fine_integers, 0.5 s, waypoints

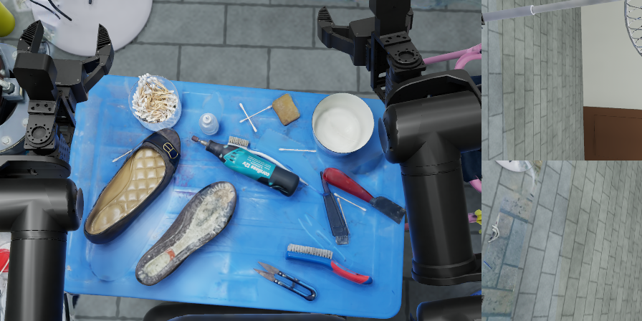R 584 -216 180, 80 14 -59, 17 -99 -1, 94. L 586 245 181, 96 -11 -26, -13 -99 -2, 94. Camera 171 -3 1089, 17 -1 -98, -7 -100 0
58391,-21583,18006,-27168,-2204,-13872,9440,58587,24494,18059,24417,-1757,18754,9440

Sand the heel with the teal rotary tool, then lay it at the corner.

55774,-20794,17769,-27709,-3493,-12346,9440,54938,22748,17861,25455,-3175,17222,9440
